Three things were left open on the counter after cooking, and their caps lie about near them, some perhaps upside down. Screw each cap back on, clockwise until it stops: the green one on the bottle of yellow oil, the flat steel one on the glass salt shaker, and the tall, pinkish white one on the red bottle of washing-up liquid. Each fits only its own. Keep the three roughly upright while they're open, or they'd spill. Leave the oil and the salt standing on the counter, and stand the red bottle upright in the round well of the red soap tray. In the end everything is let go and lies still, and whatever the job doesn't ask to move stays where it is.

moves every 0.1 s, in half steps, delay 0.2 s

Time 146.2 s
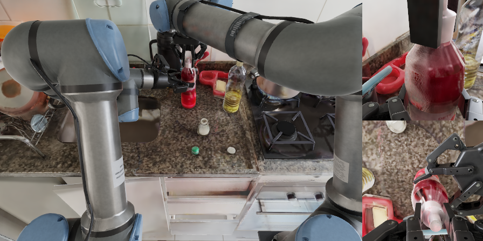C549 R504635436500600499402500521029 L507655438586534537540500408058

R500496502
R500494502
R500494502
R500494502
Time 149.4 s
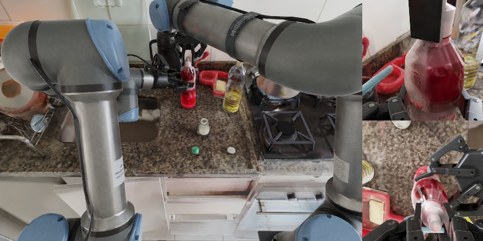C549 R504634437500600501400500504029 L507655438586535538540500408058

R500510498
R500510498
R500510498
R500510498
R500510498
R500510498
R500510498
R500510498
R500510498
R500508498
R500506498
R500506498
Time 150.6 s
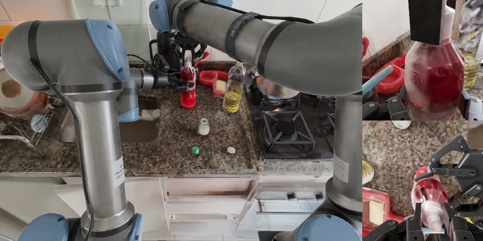C549 R504635437500600500400500504029 L507655438586535538540500408058

R500506498
R500506498
R500504498
hold
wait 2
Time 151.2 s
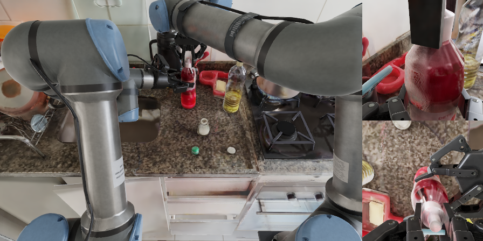C549 R504635436500600500400500504029 L507655438586534538540499408058

R500502500
R500504500
R500506500500518500490
R500506500500536500490
R500506500500550500490
R500506500500550500490
R500504498500550500490
R500506498500550500490
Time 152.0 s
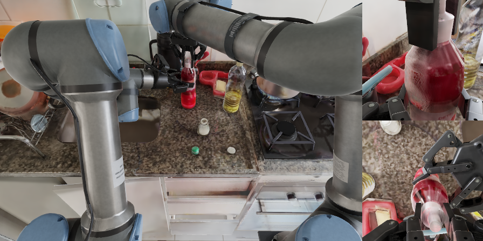C549 R504636437500600500404500529029 L507655438586535538540499408058

R500500500500500500490
R500500500500500500490
R500490500500468500490
R500490500
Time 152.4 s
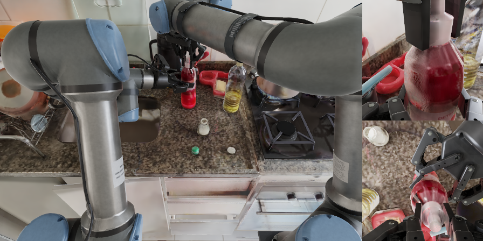C549 R504636437500600500406500535029 L507655438586534537540500408058

R500494500
R500502500
R500504500
hold
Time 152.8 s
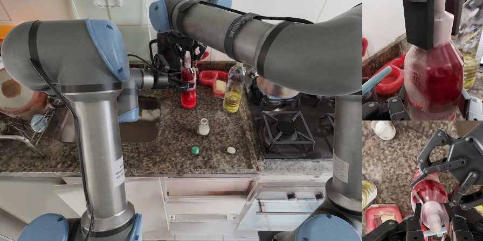C549 R504636437500600500406500533029 L507655438586534537540500408058

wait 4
R500502498
R500504498
R500504498498518500490
R500504498498538500490
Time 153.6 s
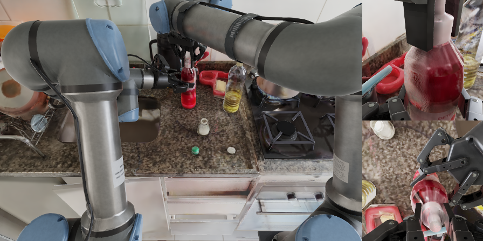C549 R504636437500600501406500533029 L507655438586534537540500408058

R502504498498552500490
R502504498500552500490
R502504498500532500490
R502504498500514500490
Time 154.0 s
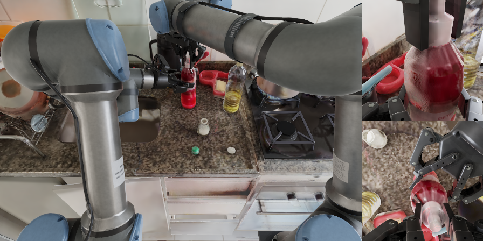C549 R504636437500600500418500557029 L507655438586535537540500408058

R502504498
R502504498
R502504498
R502504498
R502504498
R502504498
R502504498
R502504498
R502504498
R502504498
R502504498
R502504498498490500490
R502504498498470500490
R502504498498462500490
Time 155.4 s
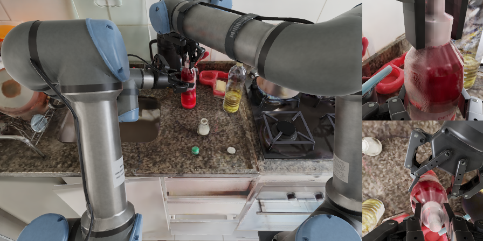C549 R504636437500600501421499561029 L507655438586535538540500408058

R502504498498476500490
R502506498498494500490
R502504498
R502504498
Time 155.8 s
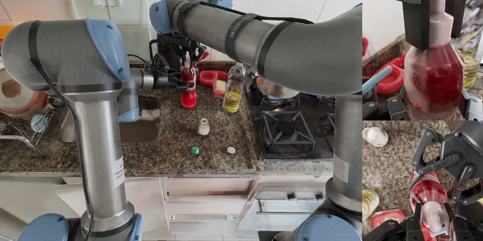C549 R504636437499600500412499547029 L507655438586534538540500408058

R502504498
R502504498
R502504498
R502504498
R502504498
R502504498
R502504498
R502504498
R502504498
R502504498
R502506498500518498490
R502506498500536498490
R502506498500548500490
R500500500500500500490
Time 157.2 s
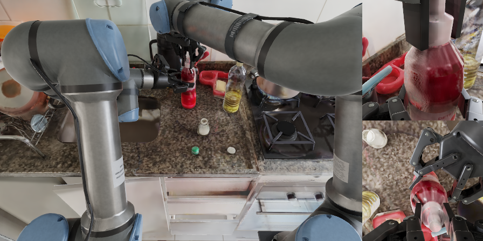C549 R504636437500600501417500556029 L507655438586534537540499408058

R500500500500500500490
R500490500500474498490
R500490502500480498490
R500492502
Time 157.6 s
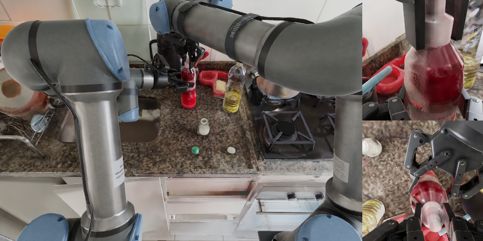C549 R504636437500600501417500555029 L507655438586534537540500408058

R500500500 L498504500
R502506500 L498504500
R502508498500500502490
R502504498
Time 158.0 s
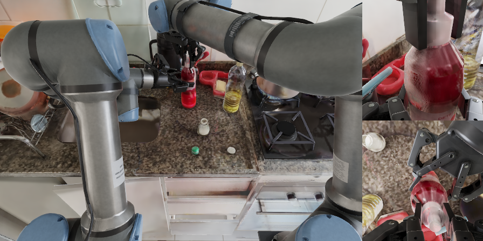C549 R504636437500600501417500556029 L507655438586534538540500408058

R502502498
R504502499
R504502499
R504502499
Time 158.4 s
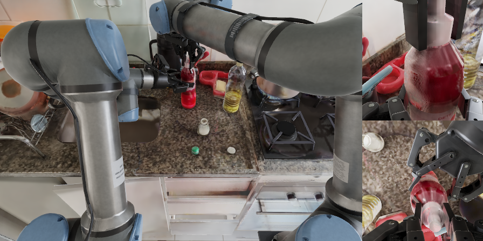C549 R504636437499600501417499555029 L507655438586534538540500408058

R504502499
R504502499
R504502499
R504502499
R504502499
R504502499
R504502499
R504502499
R504502499
R504504499
R504504499
R504504499498520498490
R504506499498540498490
R504506499498556500490
R502506498500556500490
R504508499498558500490
R504508499498558498490
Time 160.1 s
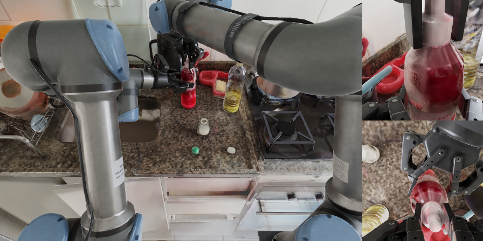C549 R504636437499600501436499577029 L507655438586534537540500408058

R504508499498536498490
R504508499498516498490
R504508499
R504508499
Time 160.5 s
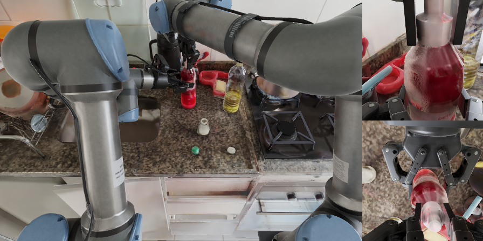C549 R504636437500600501457499590029 L507655438586534537540500408058

R504508499
R504508499
R505508497
R505508497
R504508499
R504508499
R504508499
R505508497
R505508497
R504506499498490500490
R504506499498470500490
R505504497498462500490
R504506499500474498490
R504504499500492498490
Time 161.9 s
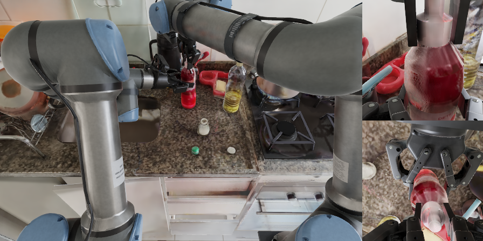C549 R504636437499600500444499583029 L507655438586534537540500408058

R504504499
R505504497
R505504497
R505504497
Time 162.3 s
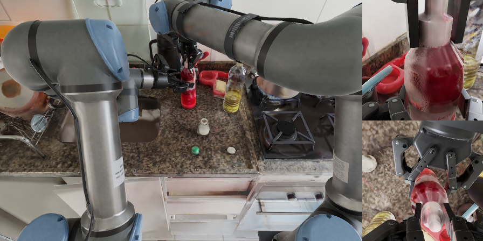C549 R504636437500600501441499581029 L507655438586534538540500408058

R504504499
R504504499
R504504499
R504504499
R504504499
R504504499
R504504499
R504504499
R504504499498500500519
R504504499498500500519
R502504498498500500519
R502502498498500500516
R502500498500454500500
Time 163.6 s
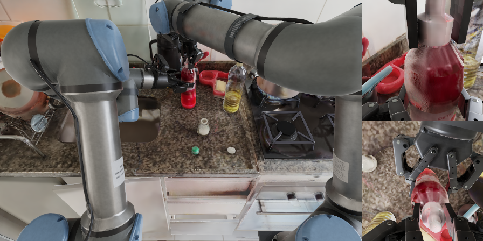C549 R504637437500600500441500581046 L507655438586534538540500408058

R502500500500408500500
R500500500500374500500
R500498500500374500500
R500498500500374500500
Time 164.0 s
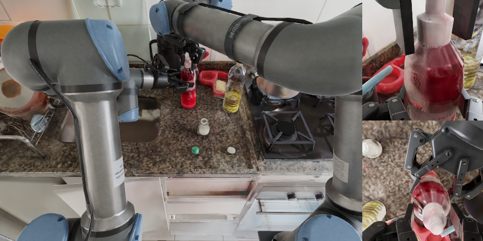C549 R504637436500600500412500547048 L507655438586534538540500408058

R500498502500374500500
R500498500500374500500
R500498500500374500500
R502500500500374500500
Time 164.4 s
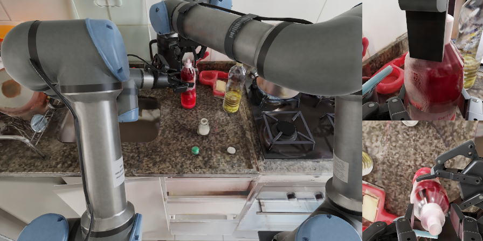C549 R504637436500600500405500469048 L507655438586534538540500408058

R502500500500374500500
R502500500500374500500
R500500500500374500500
R500500500500374500500
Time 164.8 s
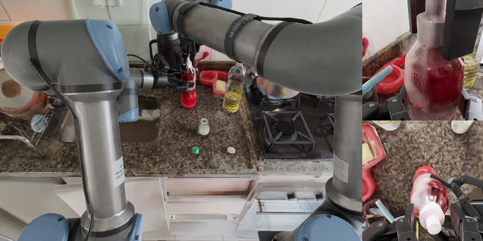C549 R504637436500600499456500410048 L507655438586534538540500408058

R500500500500374500500
R500498500500374502500
R500498500500374502500
R500500500500420502460
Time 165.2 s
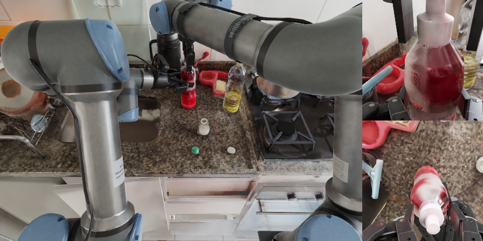C549 R504637436501600499534499406048 L507655438586534538540500408058

R500500502502466500460
R500500502502500500460
R500500500500500500468
R502500500500500500470
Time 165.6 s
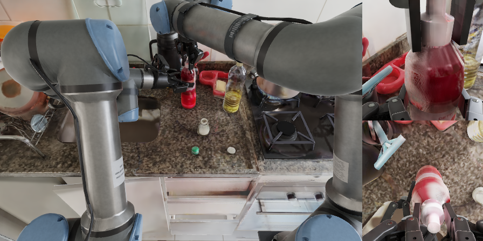C549 R504637436500600500564500423031 L507655438586534538540500408058

R502502500500500500470
R502502500500500500470
hold
hold
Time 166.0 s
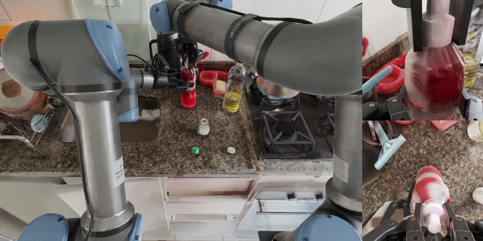C549 R504637436500600500564500423029 L507655438586534538540500408058

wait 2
R500504500
R500506500
R500506500
R500506500
R500506500
R502506500
R502504500
R500504500
R500504500
R502506500
R502506500
R500506500
R500504500
R500504500
R502506500
R502506500
R500502500500516498490
R500498500500532498490
R500500500500552500490
R500500498498560500490
R500500500500558502490
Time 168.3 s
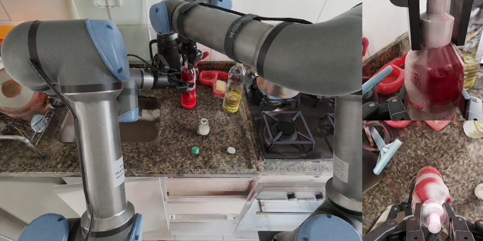C549 R504637436500600500550500414029 L507655438586534538540500408058

R500498500500550500490
R500498500500556500490
R500498500500568500490
R500500500500576500490
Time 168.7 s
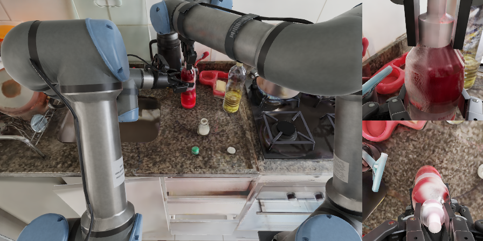C549 R504636436500600500522500402029 L507655438586534537540500408058

R500500500500574500490
R502500500498576500490
R502500498498576500490
R502500498498548500490
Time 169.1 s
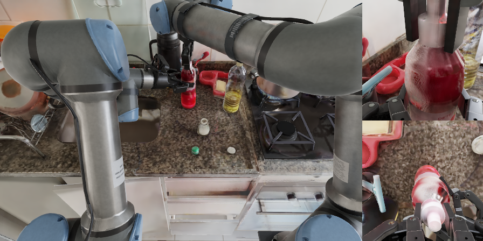C549 R504636436500600500470500405029 L507655438586534537540500408058

R502500498500520500490
hold
hold
hold
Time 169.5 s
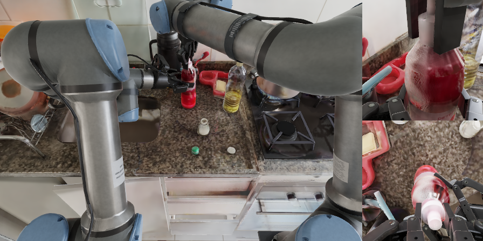C549 R504636437500600500451500413028 L507655438586534537540500408058

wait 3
R500496498498494500490
R500492498498488500490
R500492498500490500490
R500494500
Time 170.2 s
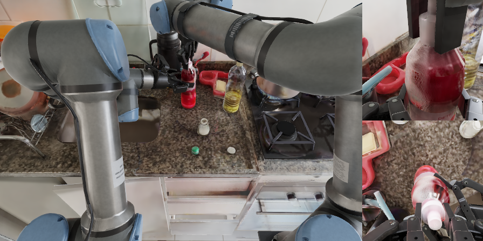C549 R504636436500600499454499411028 L507655438586534537540500408058

R498496502
R498494500
R498494500
R498494500
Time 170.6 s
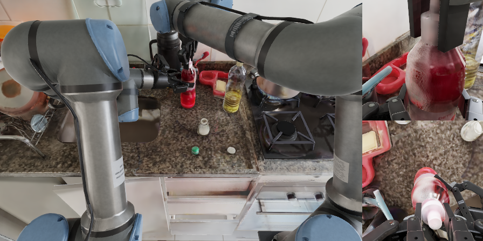C549 R504636436500600500455500411028 L507655438586534537540500408058

R498496500
R498496500
R498496500
R498496500
R498496500
R498496500
R498496500
R498498500500508500490
R498500500500518500490
R498502500500526500490
R500502500500520500490
R500502500500540500490
R500502500500562500490
